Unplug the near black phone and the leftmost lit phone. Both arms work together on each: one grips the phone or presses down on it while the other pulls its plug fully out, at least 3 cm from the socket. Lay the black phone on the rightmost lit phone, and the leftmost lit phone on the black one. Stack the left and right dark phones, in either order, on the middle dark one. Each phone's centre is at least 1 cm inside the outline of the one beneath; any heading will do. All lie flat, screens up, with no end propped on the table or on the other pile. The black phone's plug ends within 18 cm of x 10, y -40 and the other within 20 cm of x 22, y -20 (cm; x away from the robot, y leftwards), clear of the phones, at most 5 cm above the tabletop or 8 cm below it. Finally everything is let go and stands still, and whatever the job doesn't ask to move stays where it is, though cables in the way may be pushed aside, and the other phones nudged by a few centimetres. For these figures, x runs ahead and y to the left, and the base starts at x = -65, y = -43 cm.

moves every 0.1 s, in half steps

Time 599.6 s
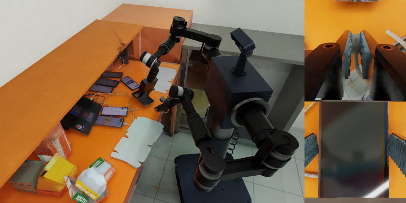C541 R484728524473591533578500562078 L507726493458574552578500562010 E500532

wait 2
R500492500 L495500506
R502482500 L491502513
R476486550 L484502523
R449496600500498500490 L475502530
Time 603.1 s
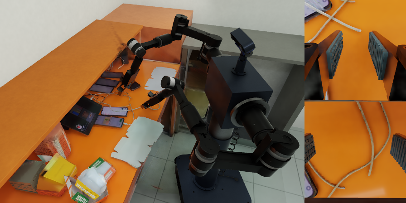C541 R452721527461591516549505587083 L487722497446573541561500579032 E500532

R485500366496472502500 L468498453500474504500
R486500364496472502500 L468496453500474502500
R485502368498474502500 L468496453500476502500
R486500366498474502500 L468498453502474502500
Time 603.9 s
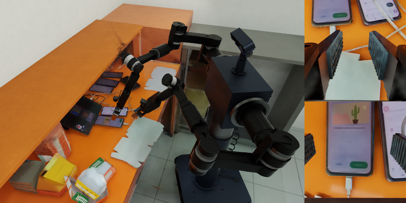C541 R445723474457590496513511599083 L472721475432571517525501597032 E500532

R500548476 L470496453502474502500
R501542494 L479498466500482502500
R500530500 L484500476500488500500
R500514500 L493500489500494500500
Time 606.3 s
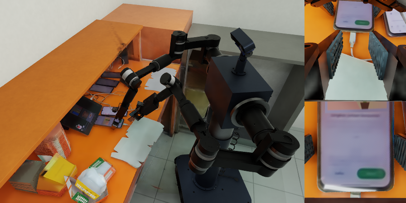C541 R443736471458590507517500598085 L468720468430571508512501599032 E500532

R504494500
R502496500500500500483
R500498502500500500486
R500500500500500500488
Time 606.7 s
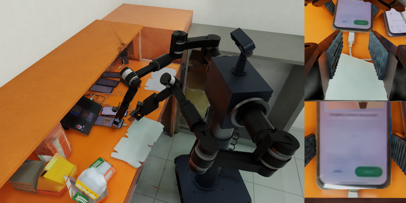C541 R443735471458591507517500598079 L468720468430571508512501599032 E500532

R500500500500500500488
R500500500500500500488
R500494500 L496500500
R500488500 L492500499
R500480502 L478502496500504500500
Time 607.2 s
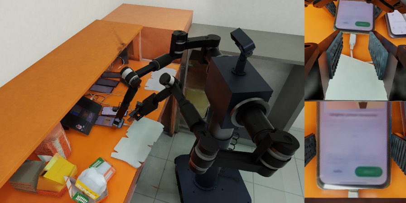C541 R444734471459591507518500598079 L467720468430571508513501599032 E500532

R500470500 L464502495500506500500
R498470500 L466502495502506500500
R496474500 L474502498500506500500
R498488500 L488502497
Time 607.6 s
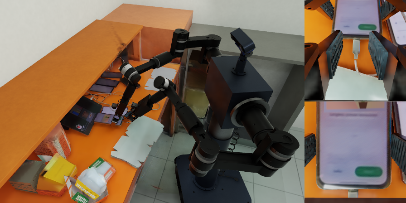C541 R444729471459591507518500598079 L460721467430570511517501599032 E500532

hold
hold
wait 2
L500506504
L499512506
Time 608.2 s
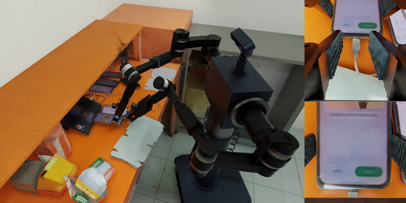C541 R444729471459591507518500598079 L461722467430571511517501599032 E500532

L497522506500500500496
L494528503
L496520502502500500484
L498512500502500500487
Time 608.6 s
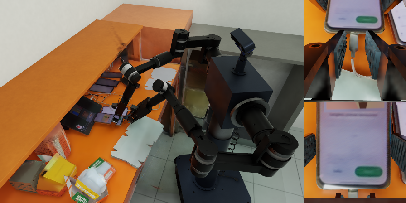C541 R444729472459591507517500598079 L460726468430571512517501599018 E500532

L498506500500500500478
L500502500500500500487
L500500500500500500491
L500500500500500500491
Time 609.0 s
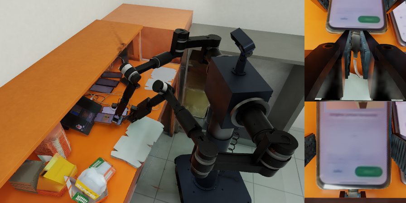C541 R444729472459591507517500598079 L459726468430570511517501599010 E500532

L500500500500500500491
L500500498
L504500500
L512500499
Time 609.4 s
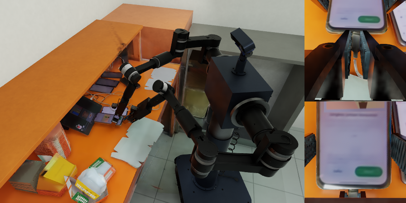C541 R444729471459591507517500599079 L460727468430570511517501599010 E500532

L520500496
L537500493
L549500492
L549498494
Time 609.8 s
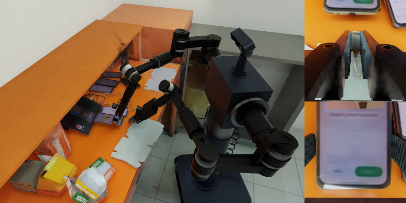C541 R444729471459591507517500599079 L469727467430571512517500598010 E500532

L541498490
L525500494
L512500495
L504500498
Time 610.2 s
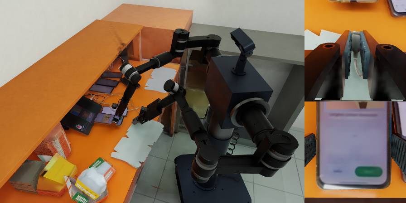C541 R444729471459591507517500599079 L473727466430571512517500598010 E500532

hold
hold
hold
R502486500 L496500500
R504472500 L492500499
